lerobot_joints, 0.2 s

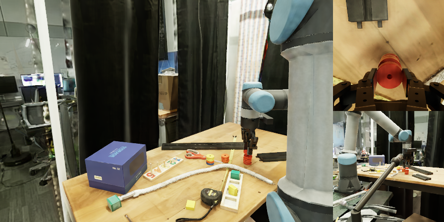R joints -234 -80 117 -127 -90 82, 397 -311 73, 1 0 -100, -70 72 -1, 33. Camera 79 500 466, 70 -67 -24, -70 -71 -5
{"j1.pos": -233.5, "j2.pos": -80.3, "j3.pos": 117.3, "j4.pos": -127.2, "j5.pos": -89.8, "j6.pos": 82.4, "grip.pos": 39}

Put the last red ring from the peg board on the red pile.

{"j1.pos": -233.6, "j2.pos": -79.6, "j3.pos": 117.6, "j4.pos": -127.9, "j5.pos": -89.9, "j6.pos": 82.3, "grip.pos": 22}
